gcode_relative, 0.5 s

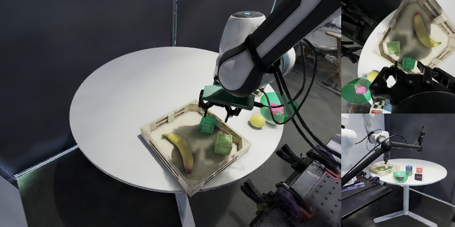R 497 70 116, 3 3 -100, 81 58 4, 70. Camera 222 490 608, 56 -44 -71, -61 -79 1

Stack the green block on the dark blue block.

G91 G1 X12.9 Y-2.5 Z-22.9 A0.0 B0.2 C-2.4 S70.2
